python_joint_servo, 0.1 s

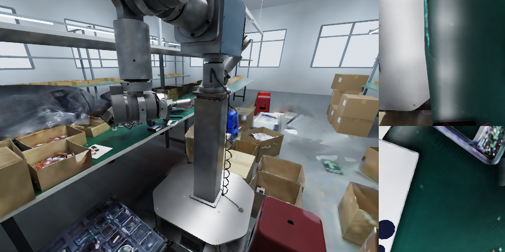R joints 126 -98 -33 26 -70 -53 -27, 383 -34 21, -1 0 -100, -98 21 1, 61, tips -105 -37 152, -141 -109 146, -109 -119 149, -52 -80 42, -35 -101 42. L joints -86 -85 -57 94 -153 32 -66, 394 156 110, -46 -50 -73, 63 39 -67, 74, tips -107 44 149, -136 119 147, -114 139 148, -46 83 41, -29 104 40. Camera -275 735 401, 45 -81 -37, -88 -48 0
right.servo_j([2.202, -1.708, -0.581, 0.458, -1.217, -0.921, -0.465])
right.gripper.move(0.061)
right.move_thumb(-0.105, -0.037, 0.152)
right.move_index(-0.141, -0.109, 0.146)
right.move_middle(-0.109, -0.119, 0.149)
right.move_ring(-0.052, -0.080, 0.042)
right.move_little(-0.035, -0.101, 0.042)
left.servo_j([-1.507, -1.477, -0.996, 1.633, -2.666, 0.557, -1.149])
left.gripper.move(0.074)
left.move_thumb(-0.107, 0.044, 0.149)
left.move_index(-0.136, 0.119, 0.147)
left.move_middle(-0.114, 0.139, 0.148)
left.move_ring(-0.046, 0.083, 0.041)
left.move_little(-0.029, 0.104, 0.040)

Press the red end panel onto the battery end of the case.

right.servo_j([2.214, -1.704, -0.584, 0.462, -1.222, -0.912, -0.455])
right.gripper.move(0.066)
right.move_index(-0.141, -0.110, 0.149)
right.move_middle(-0.116, -0.127, 0.150)
right.move_ring(-0.052, -0.080, 0.041)
left.servo_j([-1.513, -1.468, -0.975, 1.626, -2.628, 0.562, -1.197])
left.gripper.move(0.072)
left.move_index(-0.135, 0.118, 0.148)
left.move_middle(-0.114, 0.140, 0.148)
left.move_ring(-0.047, 0.083, 0.040)
left.move_little(-0.029, 0.104, 0.039)
